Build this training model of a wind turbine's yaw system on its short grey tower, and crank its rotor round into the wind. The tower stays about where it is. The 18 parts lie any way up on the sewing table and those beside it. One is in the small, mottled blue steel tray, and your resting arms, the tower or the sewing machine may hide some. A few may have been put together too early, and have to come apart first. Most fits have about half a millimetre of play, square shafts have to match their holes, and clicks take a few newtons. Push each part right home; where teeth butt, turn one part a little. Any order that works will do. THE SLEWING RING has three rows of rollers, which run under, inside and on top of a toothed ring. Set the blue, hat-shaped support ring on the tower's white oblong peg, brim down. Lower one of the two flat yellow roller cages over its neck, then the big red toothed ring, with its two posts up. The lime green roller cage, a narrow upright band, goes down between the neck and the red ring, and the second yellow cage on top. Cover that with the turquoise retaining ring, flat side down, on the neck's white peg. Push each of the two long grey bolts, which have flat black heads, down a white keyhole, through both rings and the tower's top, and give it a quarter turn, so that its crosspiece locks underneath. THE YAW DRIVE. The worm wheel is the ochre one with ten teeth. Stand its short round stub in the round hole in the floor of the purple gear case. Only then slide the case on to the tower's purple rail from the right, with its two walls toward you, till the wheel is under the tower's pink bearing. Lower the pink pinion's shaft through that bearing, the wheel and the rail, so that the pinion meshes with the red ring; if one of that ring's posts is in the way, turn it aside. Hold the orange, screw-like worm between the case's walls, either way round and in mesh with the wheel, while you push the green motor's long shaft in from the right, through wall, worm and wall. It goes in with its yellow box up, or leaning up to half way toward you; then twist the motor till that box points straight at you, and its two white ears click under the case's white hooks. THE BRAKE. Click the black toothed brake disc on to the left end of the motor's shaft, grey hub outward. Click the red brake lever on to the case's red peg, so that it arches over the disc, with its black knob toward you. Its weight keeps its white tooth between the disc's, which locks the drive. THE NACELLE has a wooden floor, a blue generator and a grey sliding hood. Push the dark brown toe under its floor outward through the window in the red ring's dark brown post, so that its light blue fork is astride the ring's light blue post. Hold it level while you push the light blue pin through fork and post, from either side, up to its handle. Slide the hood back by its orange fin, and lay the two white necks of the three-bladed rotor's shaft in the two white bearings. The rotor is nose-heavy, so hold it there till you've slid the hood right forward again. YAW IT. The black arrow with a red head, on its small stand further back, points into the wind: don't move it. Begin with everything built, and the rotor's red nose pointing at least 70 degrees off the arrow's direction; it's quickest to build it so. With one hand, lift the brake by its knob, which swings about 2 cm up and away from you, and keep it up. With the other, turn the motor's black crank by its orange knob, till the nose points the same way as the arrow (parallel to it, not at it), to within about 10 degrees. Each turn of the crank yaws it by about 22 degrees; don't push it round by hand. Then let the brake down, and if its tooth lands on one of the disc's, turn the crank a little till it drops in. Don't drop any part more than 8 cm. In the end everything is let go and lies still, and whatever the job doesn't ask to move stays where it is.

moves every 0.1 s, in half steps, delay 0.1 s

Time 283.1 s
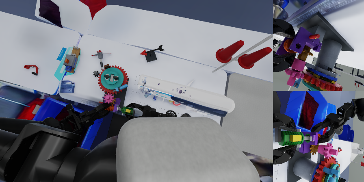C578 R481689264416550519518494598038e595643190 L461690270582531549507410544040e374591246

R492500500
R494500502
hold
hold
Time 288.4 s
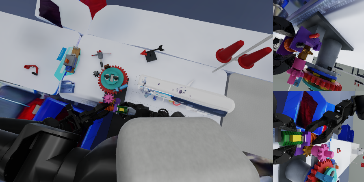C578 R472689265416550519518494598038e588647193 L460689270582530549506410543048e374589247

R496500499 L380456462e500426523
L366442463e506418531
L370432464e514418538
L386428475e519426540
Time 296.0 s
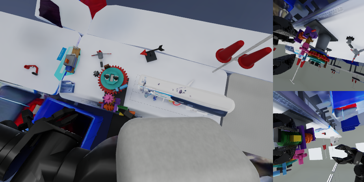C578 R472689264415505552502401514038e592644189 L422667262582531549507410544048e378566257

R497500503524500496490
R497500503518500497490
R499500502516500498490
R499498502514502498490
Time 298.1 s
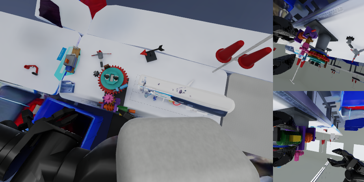C578 R471689264415497553499400492045e589646190 L422667261582531549507410544048e378566257

hold
hold
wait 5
R511500493
R519500487
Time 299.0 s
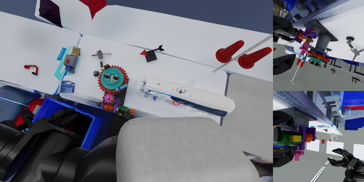C578 R472689264415497553499400492046e590645190 L422667261582531549507410544048e378566257

R524502483
R524500483
R515500488
R515500488
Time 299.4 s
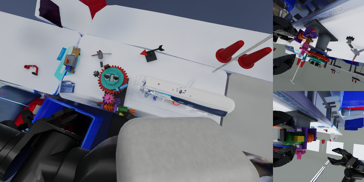C578 R477690262415497553499400492046e593644188 L422667261582531549507410544048e378566257

R519498485
R524500481
R524498481
R515498488
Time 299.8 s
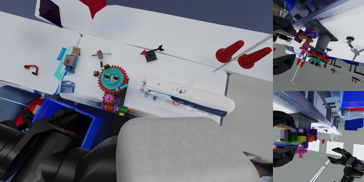C578 R481690259415497553499400492046e596642187 L422667261582531549507410544048e378566257

R513500488
R513498488
R517500485
R515498488
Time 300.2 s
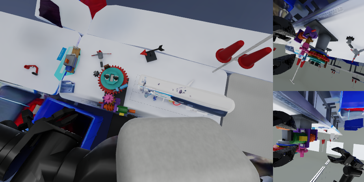C578 R484690257415497553499400492046e598640185 L422667261582531549507410544048e378566257

R513500488
R511500489
R510498491
R508498492
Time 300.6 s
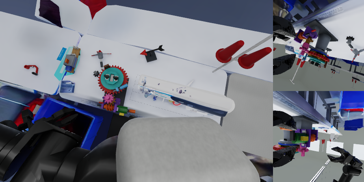C578 R487690255415497553499400492046e600638184 L422667261582531549507410544048e378566257

R508498492
R508500490
R506498492
R506498492
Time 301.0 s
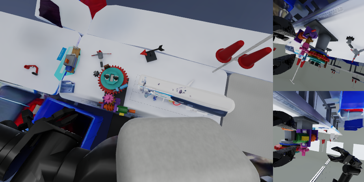C578 R489690254415497553499400492046e601637184 L422667261582531549507410544048e378566257

R507498494
R507500494
R505498495
R504498493
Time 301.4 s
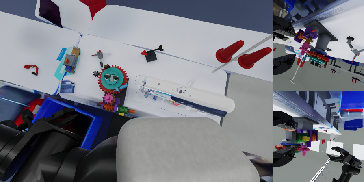C578 R490690253415497553499400492046e602637183 L422667261582531549507410544048e378566257

R504498493
R506498492
R506498492
R506500492
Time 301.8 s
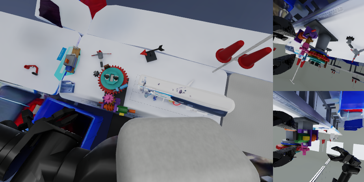C578 R491690253415497553499400492046e603636183 L422667261582531549507410544048e378566257

R505500495
R503500495
R501498496
R501498496
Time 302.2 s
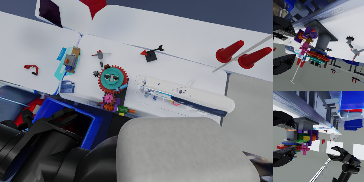C578 R492690252415497553499400492046e603635183 L422667261582531549507410544048e378566257

hold
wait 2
R495486503504494499500e506496507
R484450510517480495500e519490526
R476406519534464489500e536480550
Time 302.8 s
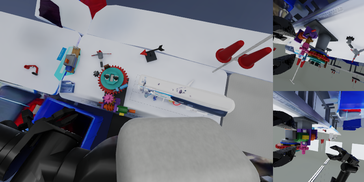C578 R491688251413496549499400490046e605634184 L422667261582531549507410544048e378566257

R477382516549452481500e550466570
R486386502556446471500e555456574
R503412489560446461500e552446571
R519440487557454458500e547444560
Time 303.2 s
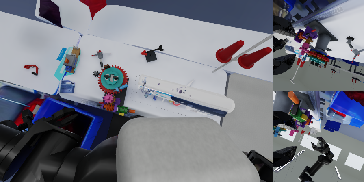C578 R487668250401502515492410458046e613628195 L422667261582531549507410544048e378566257

R527466493550466462500e537450544
R520482499533480475500e521468525
R511494501514494490500e509486510
hold
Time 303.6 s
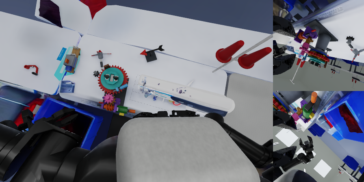C578 R491662249402522498485428432046e620620203 L422667261582531549507410544048e378566257

hold
hold
hold
R498494507504496499500e497502513
R491480521509488495500e493504537
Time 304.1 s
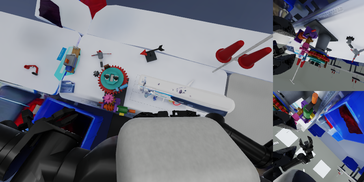C578 R491662249403523498485429431046e620619205 L422667261582531549507410544048e378566257

R486458541518480491500e487504570
R486436557527474486500e482496596
R489426559535470483500e478484611
R492422554536470480500e475470614
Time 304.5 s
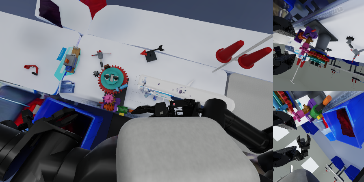C578 R489655255406532486491439421046e617619218 L422667261582531549507410544048e378566257

R499428542534472479500e474458606
R502440531528478482500e478458587
R501460520518486489500e485468554
R500482508507494496500e492486525
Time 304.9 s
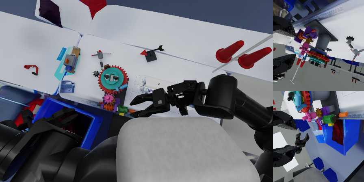C578 R489643262415548478499457410046e613613236 L422667261582531549507410544048e378566257

R501496502
hold
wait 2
R497500505502498499500e496498507
R491500519506494498500e489494522
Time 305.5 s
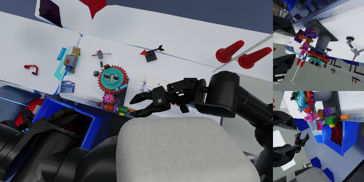C578 R489641262416549478500459409046e612611239 L422667261582531549507410544048e378566257

R482502540514490498500e477486539
R474506557522484496500e468478552
R473512563527478493500e461468562
R474518567530474488500e454456568
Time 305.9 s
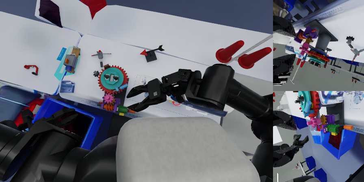C578 R486642271419554476509470405046e607608247 L422667261582531549507410544048e378566257

R483526567532470481500e448448570
R493530566535466474500e443442567
R503532567534466470500e443440559
R513532565531470469500e447440549
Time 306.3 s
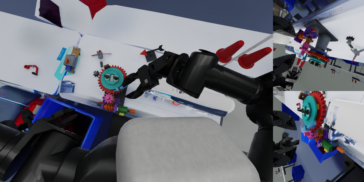C578 R483647284434570473528490404046e597598260 L422667261582531549507410544048e378566257

R522528558527476468500e454446537
R523520546522480473500e464458526
R514510529514488484500e477474516
R507504513504496493500e491488506
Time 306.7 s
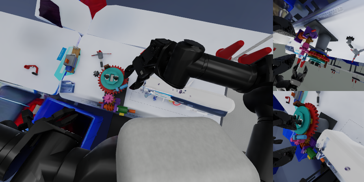C578 R487652294453585478542500409046e589589267 L422667261582531549507410544048e378566257

hold
hold
hold
hold
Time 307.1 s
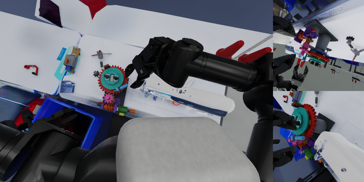C578 R487652295455586478543500410046e588588267 L422667261582531549507410544048e378566257

R496510499495500503482
R493518498491500505482
R495524497489500505486
R495518495493500504494
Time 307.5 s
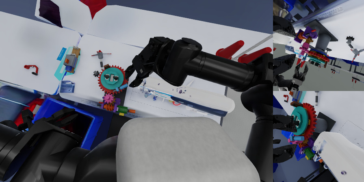C578 R486654295453584475544498410032e587590267 L422667261582531549507410544048e378566257

R495516495
R492514494
R493514496
R493514498
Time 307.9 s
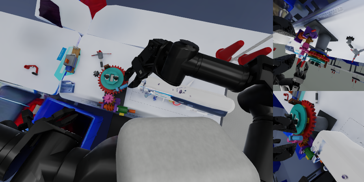C578 R485657294452583473544496410028e587592267 L422667261582531549507410544048e378566257

R493512498
R495510495
R495508497
R495508497
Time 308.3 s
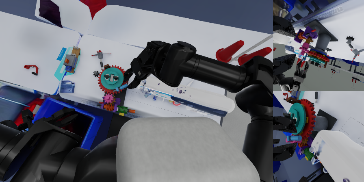C578 R484659294452583473544496410028e586593267 L422667261582531549507410544048e378566257

R495508497
R498508499
R498508499
R498508499
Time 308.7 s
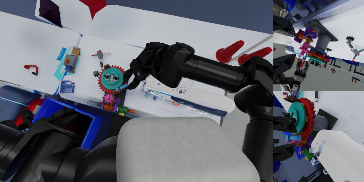C578 R483660293452583473544496410028e585594267 L422667261582531549507410544048e378566257

R495508497
R496508499
R498508499
R498508499
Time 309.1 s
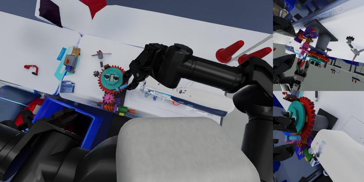C578 R483661293452583473544496410028e585595267 L422667261582531549507410544048e378566257

R495508497
R498508499
R500506500500500500478
R500502500500500500478
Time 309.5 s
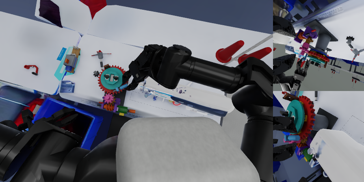C578 R482662293452583473544496410026e584595267 L422667261582531549507410544048e378566257

R500502500500500500484
R500502500500500500491
R500502500500500500491
R500500500500500500491
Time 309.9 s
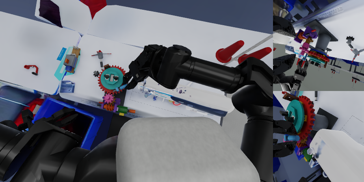C578 R482662293452583473544496410015e584595267 L422667261582531549507410544048e378566257

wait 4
R510498506507500496490
R517498510513500493490
R515498509511500493490
R516500506
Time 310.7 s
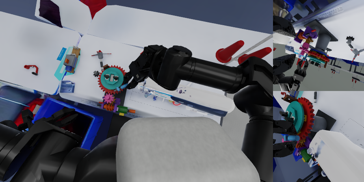C578 R483662293454586477544499410015e585594267 L422667261582531549507410544048e378566257

R521500509
R523500510
R526500512
R526500514
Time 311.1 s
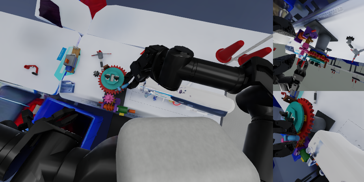C578 R485662294454586477545500411015e586593267 L422667261582531549507410544048e378566257

R525502516
R525502516
R525502518
R525502518501506498490
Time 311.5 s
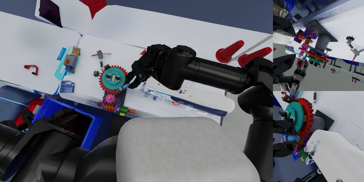C578 R486662294454586477546500411015e588593266 L422667261582531549507410544048e378566257

R526502520501506498490
R526502520501506498490
R524502521501504498490
R525502522501506496490
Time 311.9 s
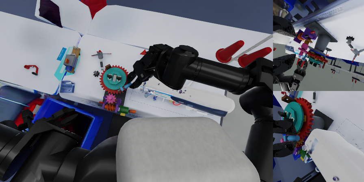C578 R488662294454585476546500411015e589593266 L422667261582531549507410544048e378566257

R525502524501506496490
R525502524503506497490
R526502526503506497490
R528502528503506497490
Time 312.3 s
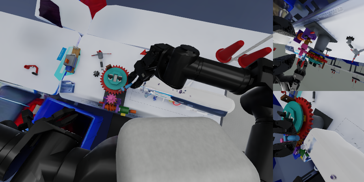C578 R489662294454585475546499411015e589593266 L422667261582531549507410544048e378566257

R526500528503506497490
R527500530503508495490
R525500531503508495490
R525500531505508497490
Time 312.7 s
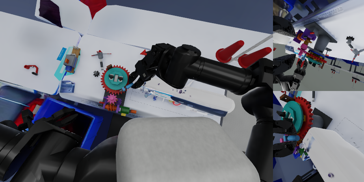C578 R490662294454585474547499412015e590593265 L422667261582531549507410544048e378566257

R522500529505508497490
R520500530505508497490
R520500530505508497490
R520500530505506497490
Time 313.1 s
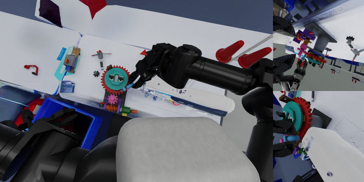C578 R490662294454585474547499412015e590593265 L422667261582531549507410544048e378566257

R520500530505506497490
R520500528503508497490
R520500528503508497490
R520500530503508497490
R520500528503508497490
R520500528503508497490
R518500528505508497490
R518500528505508497490
R513500526503508497490
R506500523503508497490
